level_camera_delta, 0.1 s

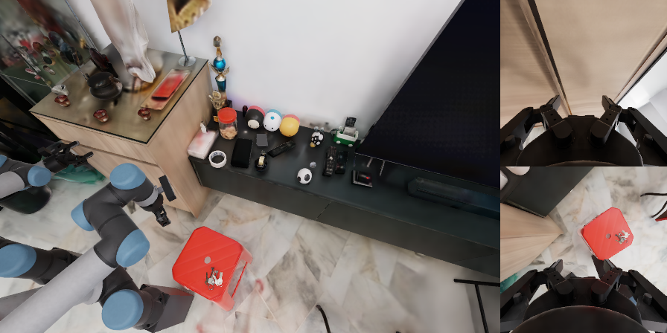R -333 788 278, 1 100 -1, 52 -2 -86, 85. L -775 798 593, 80 -7 59, -3 -100 -8, 85. Camera 1122, 0 85 53, 100 0 0

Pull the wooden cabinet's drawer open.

R500500500 L503498506500500500500
